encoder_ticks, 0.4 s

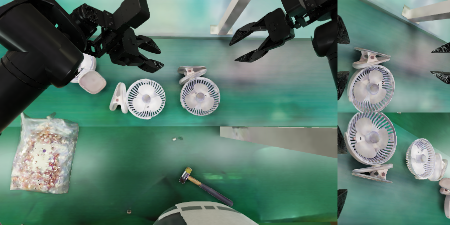R joints -58 -28 44 -54 -3 -2 95, 520 -145 177, -22 63 -74, 96 27 -5, 51. L joints -67 52 -66 -102 45 50 -49, 480 101 215, 4 -65 -76, -97 -22 14, 39. Camera 278 92 782, 7 -3 -100, 0 -100 3
1390,1724,2552,1438,2017,2031,3127,51,1286,2643,1299,887,2557,2620,1491,39

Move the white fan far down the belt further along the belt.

1332,1699,2605,1491,1960,1998,3141,52,1286,2643,1299,887,2557,2620,1491,38
